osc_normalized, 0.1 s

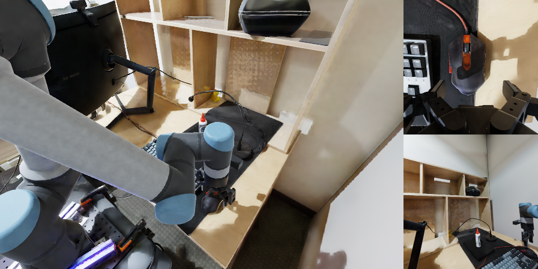R 406 -297 72, 0 0 -100, -7 -100 0, 85. Camera 114 -456 646, 61 45 -66, 59 -81 0

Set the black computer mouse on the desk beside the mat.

[0.008, 0.006, -0.063, 0.000, 0.000, 0.000, -1.00]
